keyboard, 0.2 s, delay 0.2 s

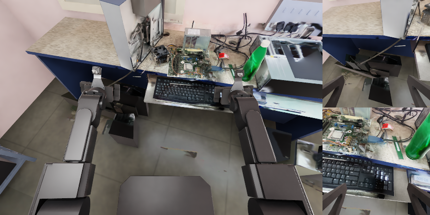R 298 513 390, 10 55 83, 99 -12 -4, 99. L -249 497 398, -9 51 86, 99 16 1, 100. Base. Camera 603, 0 87 50, 100 0 0

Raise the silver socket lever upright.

L> x1 B 9 -5 0.7
